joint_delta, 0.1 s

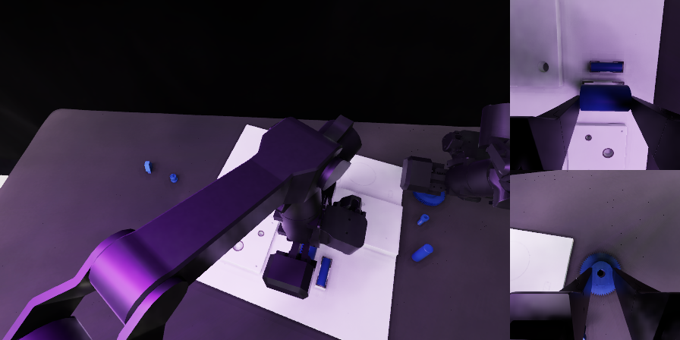R joints -8 118 83 -26 0 0, 492 -322 42, 49 -8 -87, -15 -99 0, 25. L joints -37 125 109 -69 11 69, 330 -45 71, -7 -20 -98, -95 30 0, 56. Camera 153 27 540, 58 4 -82, 6 -100 0

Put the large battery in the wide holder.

R501502495507500501522 L501500493506500503498
